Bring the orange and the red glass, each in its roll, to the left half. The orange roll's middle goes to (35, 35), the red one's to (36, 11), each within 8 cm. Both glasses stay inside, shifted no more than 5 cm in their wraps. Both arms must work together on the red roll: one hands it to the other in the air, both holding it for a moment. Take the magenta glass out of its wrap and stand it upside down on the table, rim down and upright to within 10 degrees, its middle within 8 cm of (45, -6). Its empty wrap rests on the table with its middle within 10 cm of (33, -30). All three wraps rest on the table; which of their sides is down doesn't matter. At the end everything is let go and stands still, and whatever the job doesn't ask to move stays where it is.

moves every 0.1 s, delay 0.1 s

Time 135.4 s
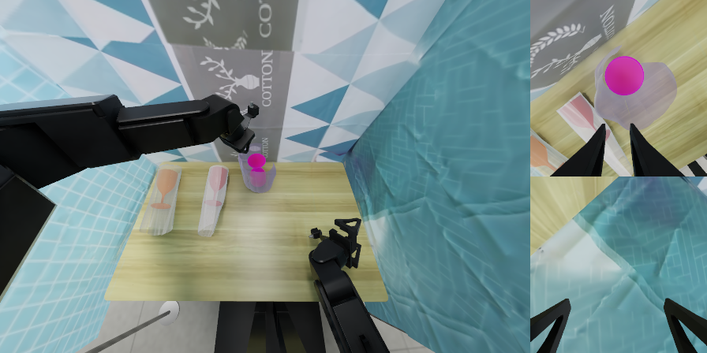C560 R576625273584520551479426563099e568597180 L482599335514597519581500441025e406537297

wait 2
L504503496500508502500
L507506491499516503500
L508510489498518505500
L508512489498518505500
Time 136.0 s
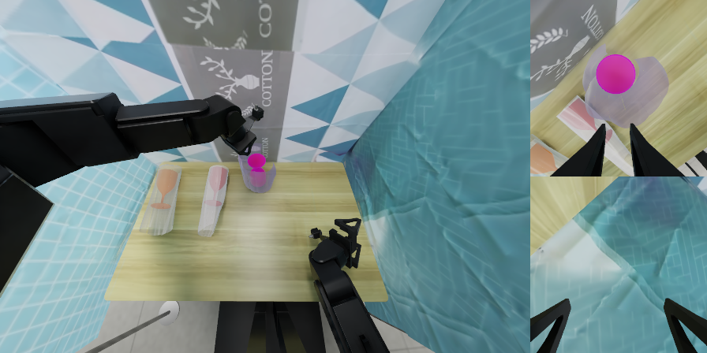C560 R576625273584520551479426563099e568597180 L484600332516598515571500429025e406536297

L508512491499518505500
L510511491500518505500
L511511491499518505500
L511511491499518505500e517491512
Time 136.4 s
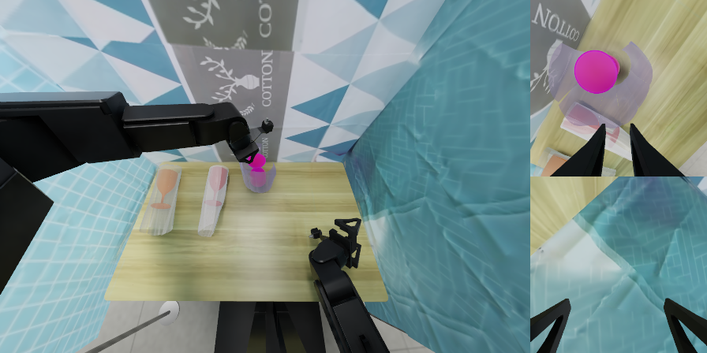C560 R576625273584520551479426563099e568597180 L487603327514599510549502413025e408534299

L510511492500518506500e518490512
L510510491500519506500
L510513491499517505505
L508514493499515505505
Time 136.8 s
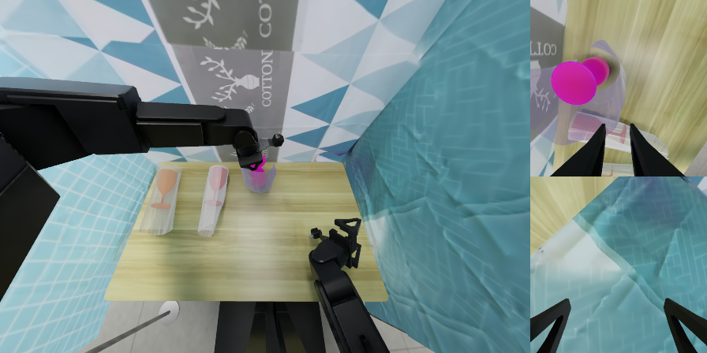C560 R576625273584520551479426563099e568597180 L491606322509599505523503403026e414532303

L505519498500509503500
L503522501500504502500
L500527500
L501532497
